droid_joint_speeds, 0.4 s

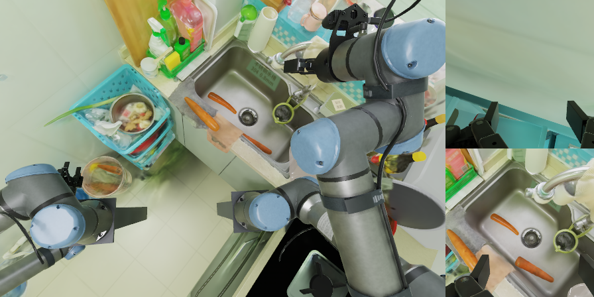R joints -72 -53 -112 -77 82 15, 370 -361 1271, 49 2 -87, 1 -100 -2, 88. L joints 36 -182 -133 -28 39 60, 264 520 579, 98 -2 -18, 18 27 95, 71. Camera 34 -57 1748, 25 -15 -96, -6 -99 14

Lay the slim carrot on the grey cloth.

[0.00, 0.00, 0.00, 0.00, 0.00, 0.00, 0.00, 0.08, 0.08, -0.09, -0.16, -0.06, 0.02, 0.20]
